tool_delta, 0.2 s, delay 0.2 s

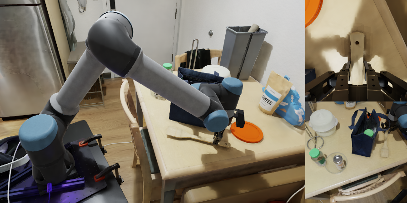R 303 641 623, -1 100 0, -31 0 -95, 23. Camera 675, 1 57 82, 100 -2 0

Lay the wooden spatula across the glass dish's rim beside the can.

R501500487500501500477
